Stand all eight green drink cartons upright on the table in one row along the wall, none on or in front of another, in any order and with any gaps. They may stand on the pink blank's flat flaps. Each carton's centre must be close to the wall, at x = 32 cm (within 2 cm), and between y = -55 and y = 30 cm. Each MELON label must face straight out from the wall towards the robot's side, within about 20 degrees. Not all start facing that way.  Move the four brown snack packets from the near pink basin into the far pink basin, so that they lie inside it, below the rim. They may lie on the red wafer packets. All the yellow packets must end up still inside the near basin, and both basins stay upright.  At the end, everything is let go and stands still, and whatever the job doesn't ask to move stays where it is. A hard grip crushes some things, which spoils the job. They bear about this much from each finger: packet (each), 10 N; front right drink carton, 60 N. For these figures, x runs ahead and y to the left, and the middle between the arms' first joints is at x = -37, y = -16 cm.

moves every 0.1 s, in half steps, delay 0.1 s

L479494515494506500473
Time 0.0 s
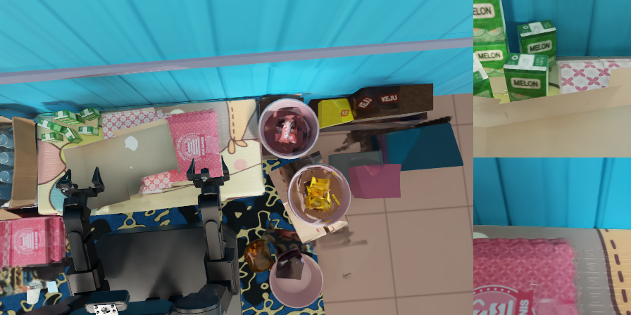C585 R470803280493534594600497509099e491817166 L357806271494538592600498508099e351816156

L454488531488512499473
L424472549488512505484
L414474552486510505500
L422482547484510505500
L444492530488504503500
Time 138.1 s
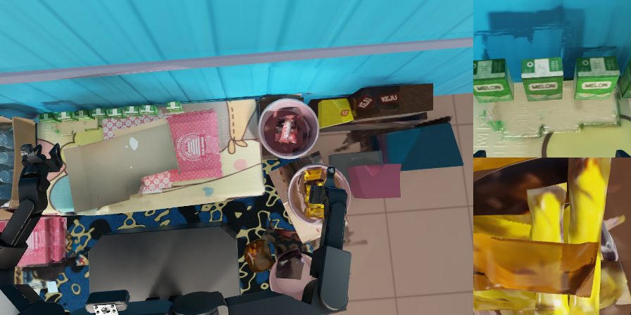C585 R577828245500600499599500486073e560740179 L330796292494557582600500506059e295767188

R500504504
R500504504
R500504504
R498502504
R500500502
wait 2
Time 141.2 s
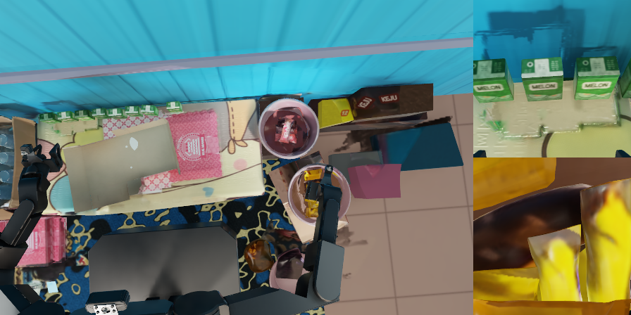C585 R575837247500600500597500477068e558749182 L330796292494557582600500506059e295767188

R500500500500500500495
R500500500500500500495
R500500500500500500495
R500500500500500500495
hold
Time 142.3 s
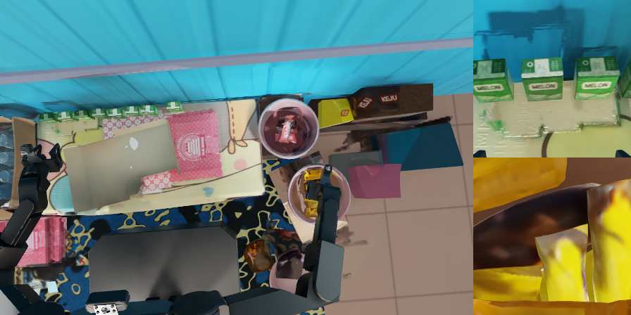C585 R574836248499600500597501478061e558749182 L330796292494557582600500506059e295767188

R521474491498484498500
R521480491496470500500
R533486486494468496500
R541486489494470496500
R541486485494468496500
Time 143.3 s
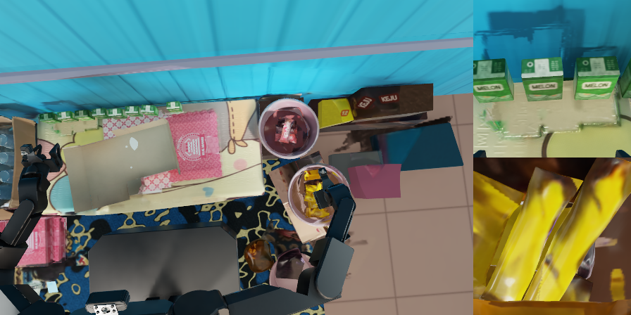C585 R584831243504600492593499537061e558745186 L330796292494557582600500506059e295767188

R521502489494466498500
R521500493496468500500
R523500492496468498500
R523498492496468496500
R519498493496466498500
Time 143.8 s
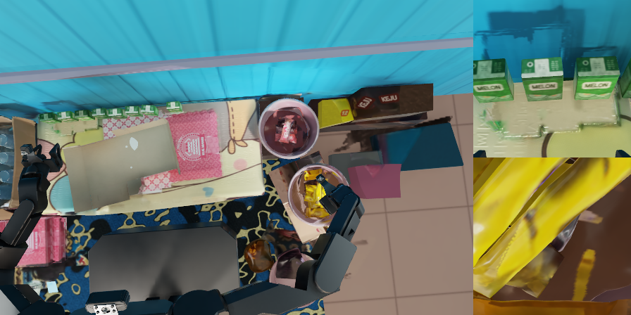C585 R590831240511599489575499566061e557744190 L330796292494557582600500506059e295767188

R516498495496466498500
R516498495496466496500
R515498493496464496500
R510496497498462496500
R512496497498462494500
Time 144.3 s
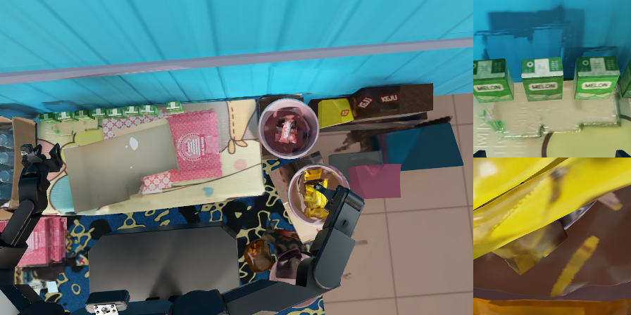C585 R592834238516598490550501587061e557742193 L330796292494557582600501506059e295767188

R515500491498480496500
R519502491
R514514497
R512522495
R504526496
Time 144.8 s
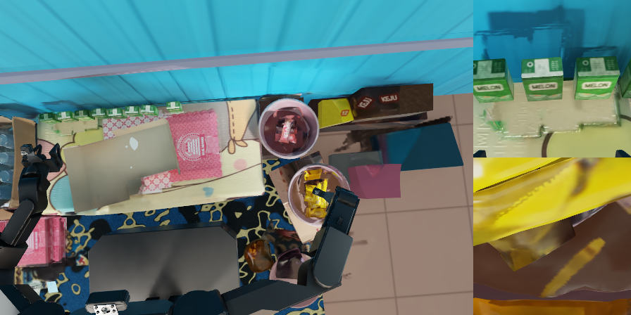C585 R596836237519598491542500591061e556742194 L330796292494557582600501506059e295767188

R496526498
R500522496
R504518494
R503518492
R500520496
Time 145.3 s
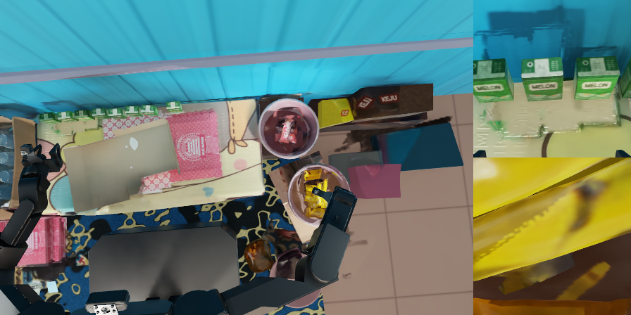C585 R595840238519598491542500591061e555745196 L330796292494557582600501506059e295767188

R500518496
R500512494
R500506496
R500504496
R500504496
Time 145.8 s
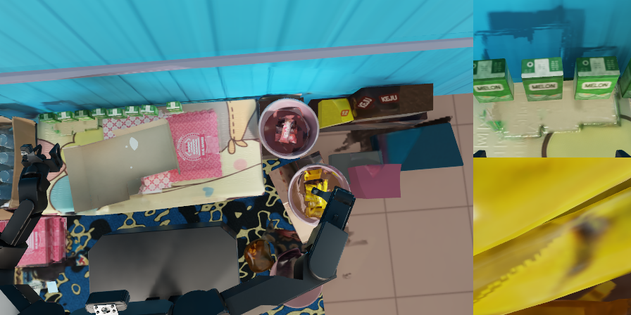C585 R595842237519598491542500591061e555746197 L330796292494557582600501506059e295767188

R500504496
R500504496
hold
hold
hold
hold
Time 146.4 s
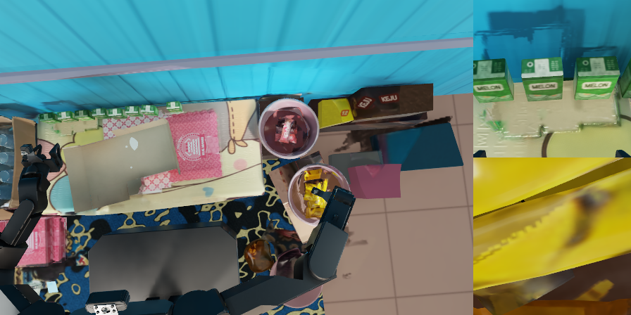C585 R596842238519598491542500591061e555746197 L330796292494557582600501506059e295767188

hold
hold
hold
hold
R500500502500500500514
R500500502500500500507
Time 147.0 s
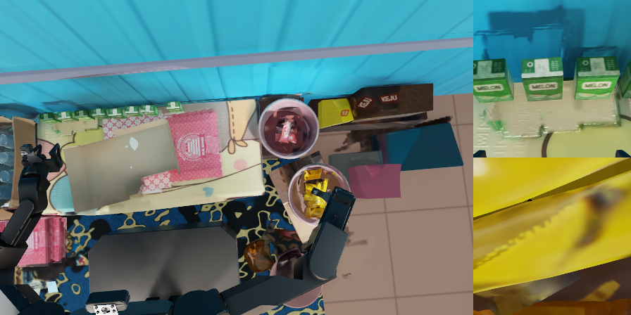C585 R596842237519598491542500591064e555746197 L330796292494557582600501506059e295767188

hold
hold
hold
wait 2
R500476500
R500454500
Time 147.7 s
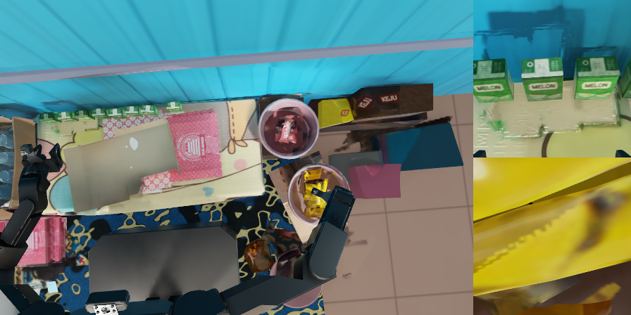C585 R596843236520597489542501591069e555745196 L330796292494557582600501506059e295767188

R487438509506494504500
R493422512508492503500
R477432516508480507500
R454452527509470515500
R442464528507462515500
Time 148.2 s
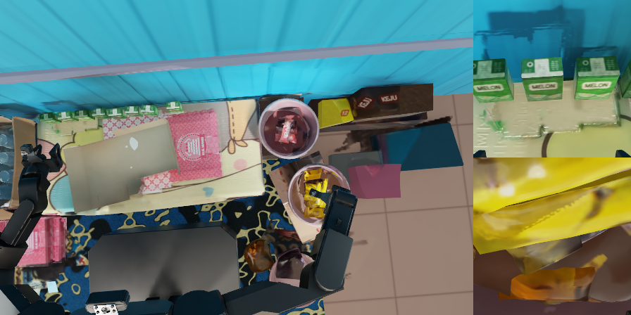C585 R590833239515599494533501594069e558739192 L330796292494557582600501506059e295767188

R444464526505462514500
R452464521503466512500
R457468519503472510500
R469474512503478508500
R481480507504484504500
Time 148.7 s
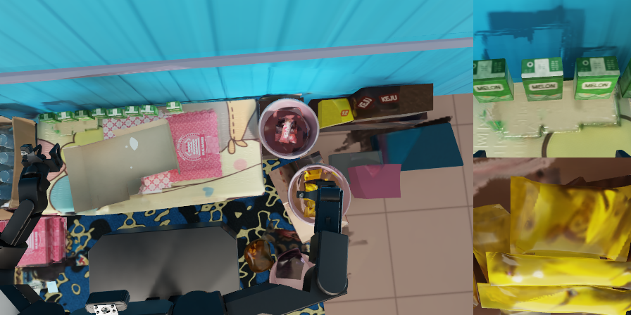C585 R575828245502600499505501600069e558735191 L330796292494557582600501506059e295767188

R492486503502488502500
R498496500500492502500
R502504500
R502508500
R504508498
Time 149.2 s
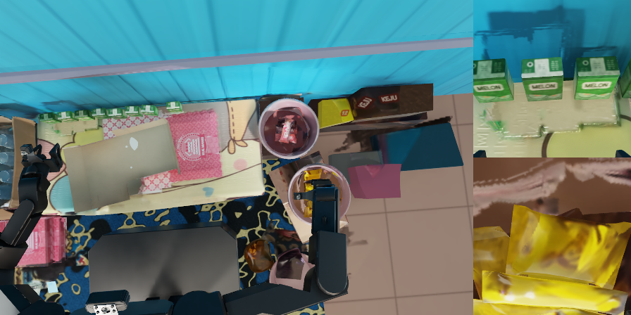C585 R572828246499600499497501600069e558734191 L330796292494557582600501506059e295767188

R502512496
R496516496
R492520493
R495514492
R497508492
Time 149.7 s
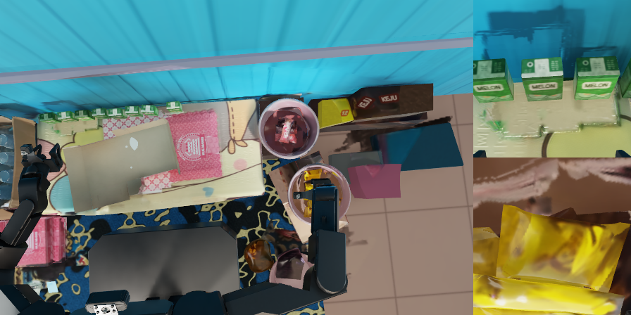C585 R573830247500600500497500600069e558735192 L330796292494557582600501506059e295767188

R499504492
R499504492
R498504494
R498504494
R498504494
R500502496
hold
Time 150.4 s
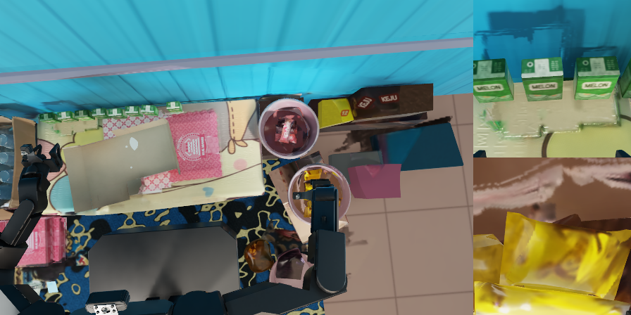C585 R572831246500600500497500600069e558736192 L330796292494557582600501506059e295767188

hold
hold
R496504504502506498510
R491510507502510498510
R483516511500512502507
R476516522502516504500
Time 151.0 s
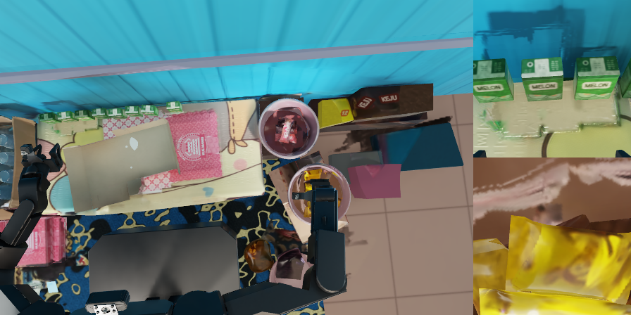C585 R572833245501600499503501600078e558737192 L330796292494557582600501506059e295767188

R481510519502510502500
R489512511
R493512508
R491514509502502502500
R489514509
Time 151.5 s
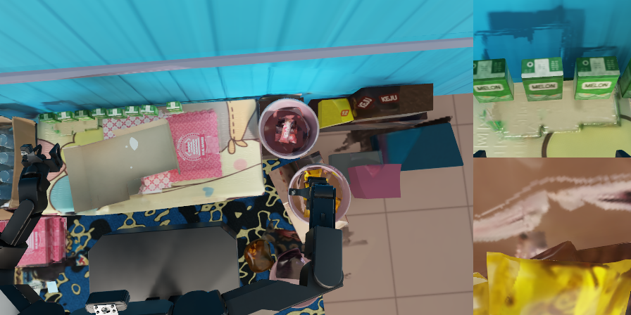C585 R569836247501600498508501600078e557740194 L330796292494557582600501506059e295767188

R491512509
R494514506
R491514507
R492512505
R494506506
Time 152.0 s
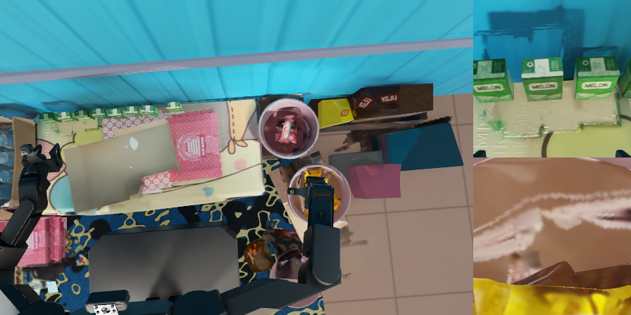C585 R569839248501600499508501600078e556742195 L330796292494557582600501506059e295767188

R494504504
R494502506
R494502506
R494502506
R494500506
R496500506
R496500504
R498500504
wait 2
